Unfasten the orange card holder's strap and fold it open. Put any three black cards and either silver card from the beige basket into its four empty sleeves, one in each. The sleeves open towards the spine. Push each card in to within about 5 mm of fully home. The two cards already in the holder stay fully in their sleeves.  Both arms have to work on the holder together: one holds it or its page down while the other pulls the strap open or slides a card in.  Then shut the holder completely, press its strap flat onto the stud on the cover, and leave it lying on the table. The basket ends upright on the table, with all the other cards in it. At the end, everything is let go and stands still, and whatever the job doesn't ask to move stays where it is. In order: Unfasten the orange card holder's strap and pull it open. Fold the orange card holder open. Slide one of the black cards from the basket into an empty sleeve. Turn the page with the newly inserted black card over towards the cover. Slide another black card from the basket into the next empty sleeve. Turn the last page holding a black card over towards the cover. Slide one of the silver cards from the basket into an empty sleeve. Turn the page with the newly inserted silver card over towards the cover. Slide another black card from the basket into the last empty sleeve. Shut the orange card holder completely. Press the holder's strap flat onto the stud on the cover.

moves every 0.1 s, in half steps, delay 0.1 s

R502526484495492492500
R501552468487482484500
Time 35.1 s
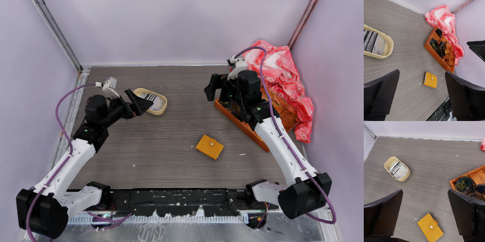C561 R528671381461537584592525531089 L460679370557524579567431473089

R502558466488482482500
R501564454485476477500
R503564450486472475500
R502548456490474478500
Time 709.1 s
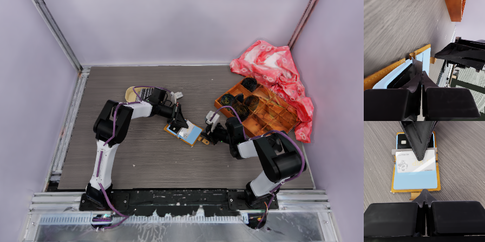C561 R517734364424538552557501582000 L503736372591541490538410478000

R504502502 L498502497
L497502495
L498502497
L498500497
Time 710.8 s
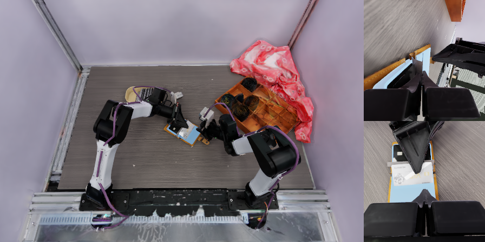C561 R512733369425537555559499581000 L503736372591541490538410478000

R496520493 L498500497
R496518493 L498502497
R496518493 L498502497
R495518492 L498500497
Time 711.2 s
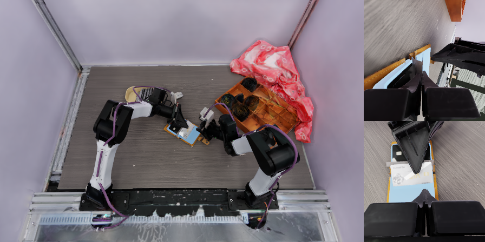C561 R511734369425537555559499581000 L503736372591541490538410478000

R496518491494498499500 L498500497
R497516492494498499500 L498502497
R498510494 L498502497
R500506496 L498500497
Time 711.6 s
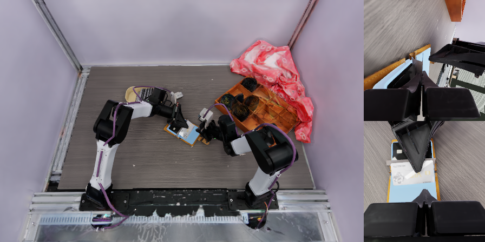C561 R511735368425538554558500581000 L503736372591541490538410478000

R500504496 L498500497
L498500497
L498502497
L498502497
L498500497
L498500497
L498502497
L498502497
L498500497
L498502497
R501504497 L498502497
R501506497 L498500497
R501508497 L498500497
R501510497 L498502497
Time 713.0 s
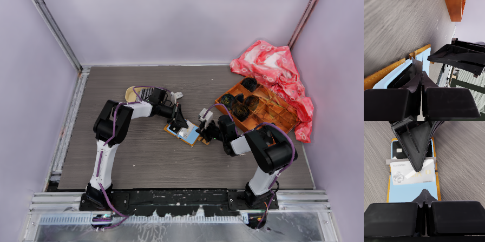C561 R511736368425539554558501581000 L503736372591541490538410478000

R501508497 L498500497
R501508497 L498502497
R500504500 L498502497
R501504497 L498500497
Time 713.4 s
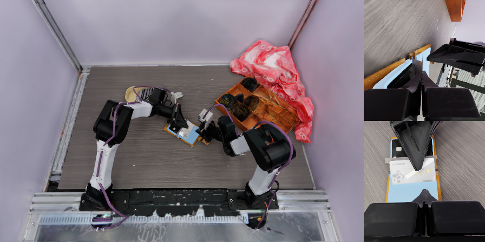C561 R511737368425538554558501581000 L503736372591541490538410478000

R501504497 L498502497
R501504497 L497502495
R501504497 L498500497
R501504497 L498502497
R502504496 L498502497
R502504496 L498502497
R501504497 L498502497
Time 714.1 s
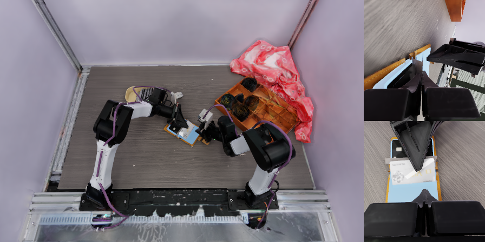C561 R511737368425538554558500581000 L503736372591541490538410478000

R502504499 L498500497
R502504499 L498502497
R502504499 L498502497
R502504499 L498502497
R507506496 L498500497
R510508493 L498500497
R513510491 L498502497
R515510490 L498500497
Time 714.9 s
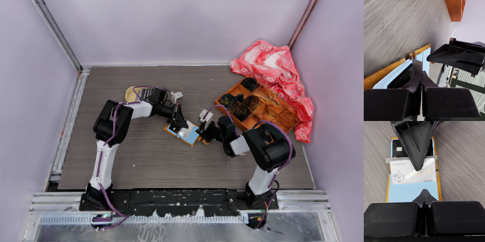C561 R511737368424537554558500582000 L503736372591541490538410478000

R515510490 L498500497
R518510491 L498502497
R518510491 L498502497
R517510494 L498502497
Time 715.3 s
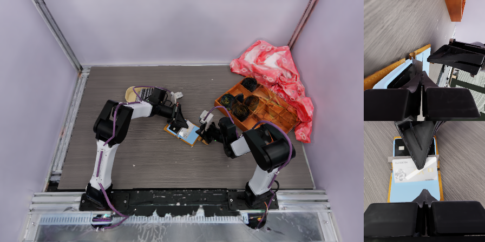C561 R511737367423536553557500582000 L503736372591541490538410478000

R516510495 L498500497
R514510496495502496500 L498502497
R514510496495502496500 L498502497
R516510495495502496500 L498502497
R514510496495502496500 L498500497
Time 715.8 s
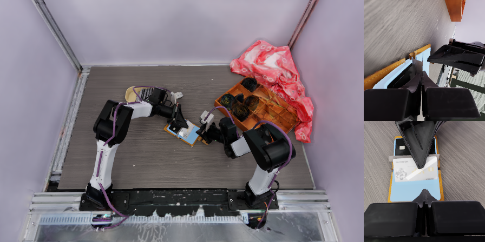C561 R511737367423536553557501582000 L503736372591541490538410478000

R512510497497502495500 L498502497
R511510498497502495500 L498502497
R508508497 L498502497
R506508498 L498500497
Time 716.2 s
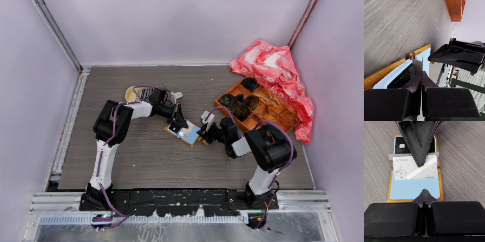C561 R512737366423537552556501583000 L503736372591541490538410478000

R506508498 L498500497
R504508500 L498502497
R503508498 L498502497
R503506501 L498500497
R503506501 L498502497
R503506501 L498502497
R503504501 L498502497
R503504501 L498502497
R503504501 L498500497
R503504501 L498502497
R503504501 L498502497
R503504501 L498500497
R503504501 L498502497
R503504501 L498500497
R503504501 L498500497
L498500497
R504504500 L498500497
R508504497 L498502497
R510504493 L498502497
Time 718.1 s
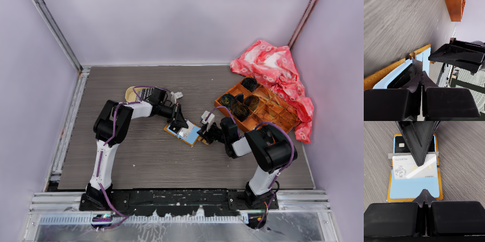C561 R513737366423537553557500582000 L503736372591541490538410478000

R511506491 L498500497
R506506491 L498500497
R503506491 L498502497
R502506492 L498502497
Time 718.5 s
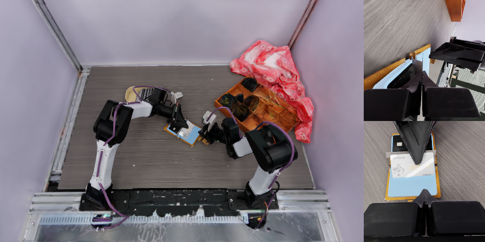C561 R514737367424536554558500582000 L503736372591541490538410478000

R502506492 L498502497
R502506492 L498500497
R501504490 L498500497
R501506490 L498500497
R500506493 L498500497
R499504491 L498502497
R499504491 L498500497
R499506491 L498500497
R500506493 L498502497
R500504493 L498502497
R500504493 L498502497
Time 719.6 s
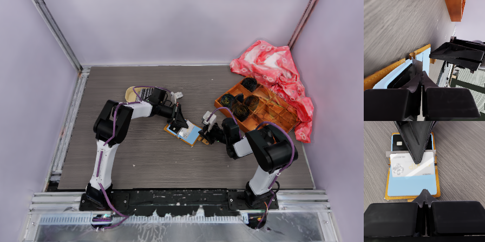C561 R514737366424537554557499582000 L503736372591541490538410478000

R500496493 L497494499
R498486494 L498486501
R498476497 L498476501
R496466500 L497466502499502503500
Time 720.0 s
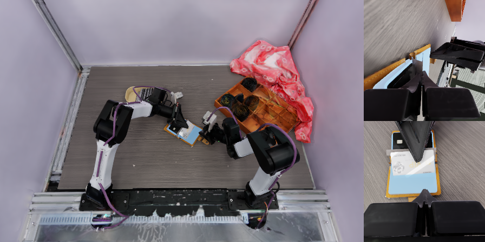C561 R515737365425540553558501582000 L503736372591541490538410478000

R492464505503498505500 L497466502
R489462512509498506500 L498466501
R482462516511496510500 L499466503
R480460518514496510500 L499468503
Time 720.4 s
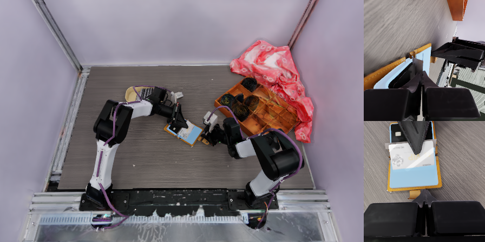C561 R517738363427544552559503580000 L502736372590543489540411478000

R480458520514496510500 L499466503
R480458520514496510500 L499466503
R480460518514494510500 L499468503
R480462518513494508500 L500468504
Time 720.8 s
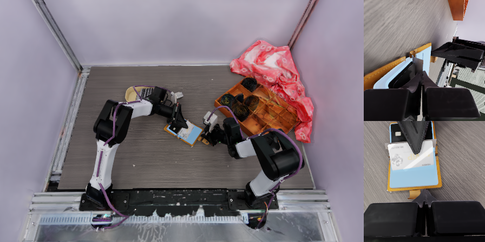C561 R517738363427544552559503580000 L502736371589544488541411480000

R482462516513496508500 L502470506504500495500
R482464516513496508500 L503472508506500494500
R486464519513496508500 L505474508506500491500
R486466519514496507500 L505476508506502491500
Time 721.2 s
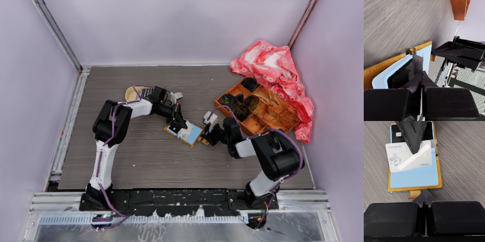C561 R517737363426544552559504581000 L502735371588546488543412482000

R490470518513498506500 L505476508506502491500
R495478515512500504500 L505476508506502491500
R498488508508500502500 L505476508506502491500
R500494507 L507478507506502491500
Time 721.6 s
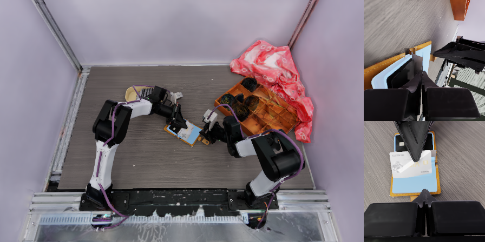C561 R515734365424539553558502582000 L502734371588545489543412481001

L508484505505502492500
L506490501501502494500
R503504501 L503494498
R502504499 L501496497
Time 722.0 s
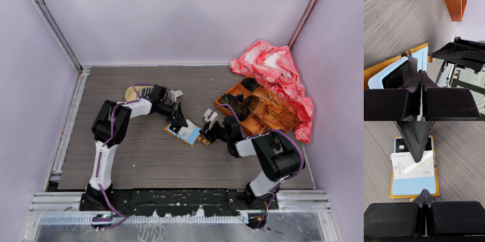C561 R515733366424538553558501582000 L502733372589544490541411478001

R502504499
R502504499
R502504499
R502504499
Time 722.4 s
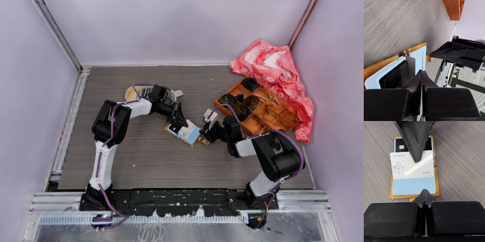C561 R515733366424538553558501582000 L503732372590543489540411478001

R502504499
R502504499
R502504499
R502504499
R501494494492502488500 L487480509
R501484490483502478500 L473456520
R499474484478500469500 L454444532
R500472478473500462500 L436442537
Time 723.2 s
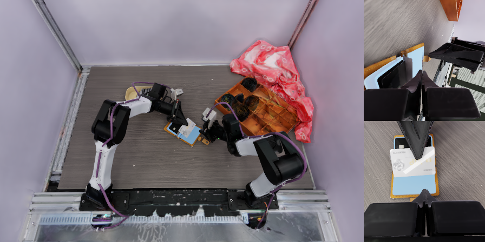C561 R514728367426542552558500582000 L501728375590542489539411478001

R509504470474502467500 L428456532
R518534465473502472500 L431472519497504502500
R521546467478502481500 L442486506494506502500
R516534477484502486500 L462502493492506503500
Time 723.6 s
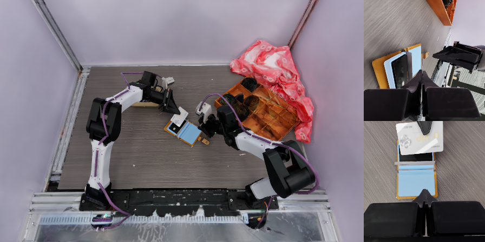C561 R514726365432554549558500582000 L492719383591542493539411475001

R510520486490500492500 L468514492489506502500
R505514490494500494500 L471522492488506503500
R501508494 L472524497488504503500
L471528500488502503500
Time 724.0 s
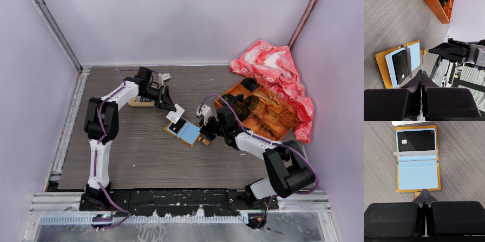C561 R515728363434558547558501581000 L488715385591542492538411473001

L472536497486502504500
L475536495486502504500
L478534495488504503500
L478534495487502501500
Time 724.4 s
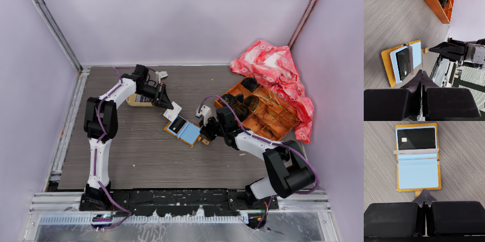C561 R515729363434559547558501581000 L485715386590542492539412474001

L482534495487502501500
L487536492487502501500
L491536489487502501500
L493536490487502501500
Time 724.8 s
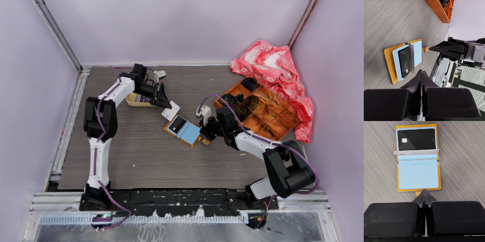C561 R515728363434559547558501581000 L484715387590542491539412474001

L493536490487502501500
L495536492488502500500
L495532492489502502500
L494520494494500502500
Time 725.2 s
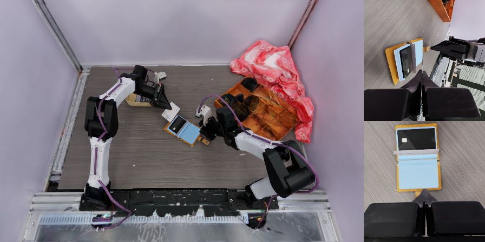C561 R515729363434559546558501581000 L483718386590542489539411477001

L498506497
hold
hold
hold
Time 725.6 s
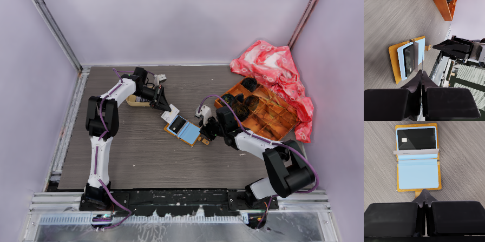C561 R515729363434559546558501581000 L483720386590542488539411479001

hold
hold
L500496500
L501494502
L501492502
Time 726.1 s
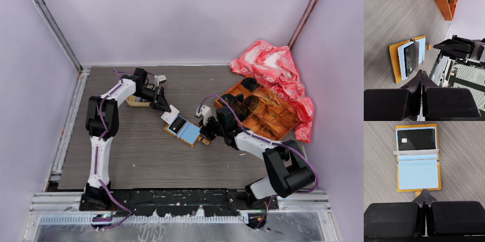C561 R515729363434559547558501581000 L483720385590542488540411479001

L501492502
L501492502
L501492502
L500492500
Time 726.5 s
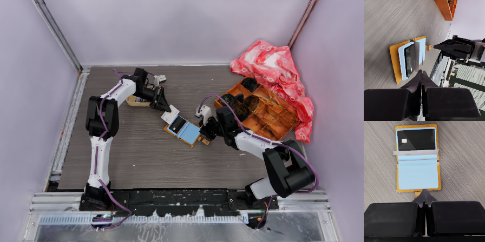C561 R515729363434559547558501581000 L483720385590542488539411479000

R493498504496514500540 L488492508502500503500
R485496510491530501540 L478492514503500505500
R479494516489544502540 L466492522504500507500
R481494522487554501540 L460498526507500510500
R487496528485560503536 L456514524503502512500
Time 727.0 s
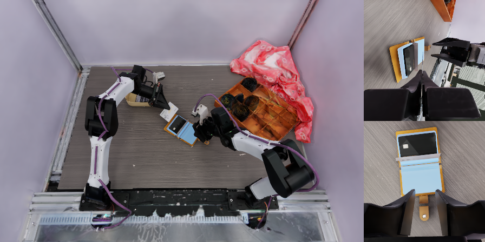C561 R510728363439560552566503575055 L480715389590542491539412474001

R491496530485564503523 L457530518498502516500
R493500526482564502500 L456544517496502519500
R497506521481566500500 L454554513493502522500
R500508519480566499500 L463552505491502520500
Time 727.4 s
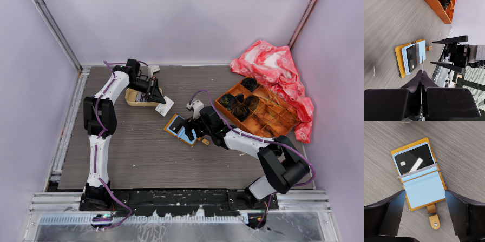C561 R505725367451561562582508557077 L475713393589544493541414470001

R504512517480566499500 L474548500492502517500
R505512516479566497500 L483548492490502514500
R507514515479566497500 L488546493492502513500
R507516515479566497500 L490544495493500512500
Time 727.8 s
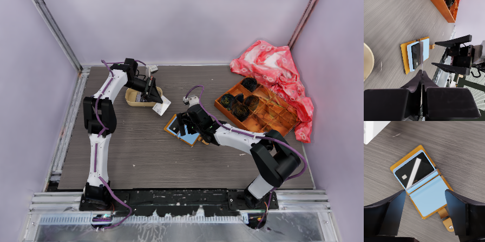C561 R500725370467566567593513533077 L473714393588546493542414470000

R510518512481566496500 L491544497493500512500
R512520511480566494500 L491540497492500510500
R513520508481566493500 L493534497493500507500
R514520507481564493500 L495522496493500504500
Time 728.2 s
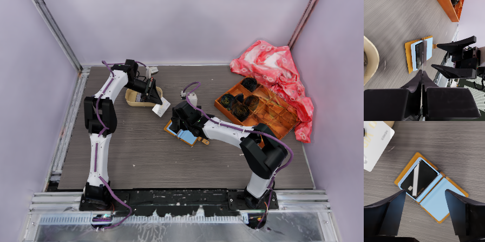C561 R495725373483571569598517507077 L472719393586550491546416472001

R518522505480564491500 L497504499
R519524504479564490500 L500490500
R521524503481564489500 L499488503
R523526499481564489500 L499488503
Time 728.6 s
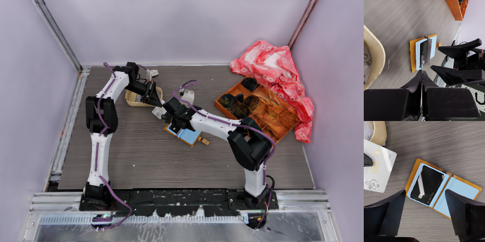C561 R490726377498576565596519480077 L472721393585551490547416474001

R527526494480562487500 L499488503
R535524492484548486500 L502488503
R540524488487538484500 L502488503
R542524484491528482500 L502490503
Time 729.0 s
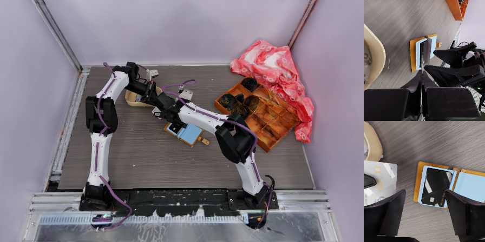C561 R487728378510581558589518459077 L472720393586551490547416474000

R534522490494522483500 L501492502
R528522496495520484500 L501492502
R528522496495518484500 L502494499
R528520496496516483500 L502494499
